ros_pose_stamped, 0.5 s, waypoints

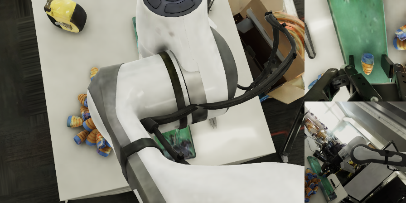R 671 109 34, 0 0 -100, 9 100 0, 49. Camera 462 148 700, 26 -2 -97, -8 -100 0
pose: {position: {x: 0.6709, y: 0.1087, z: 0.0343}, orientation: {x: -0.043, y: -0.999, z: 0.000, w: 0.002}}
gripper: {position: 0.0487}

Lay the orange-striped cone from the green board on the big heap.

pose: {position: {x: 0.6691, y: 0.1079, z: 0.0369}, orientation: {x: -0.041, y: -0.999, z: 0.000, w: 0.002}}
gripper: {position: 0.0482}
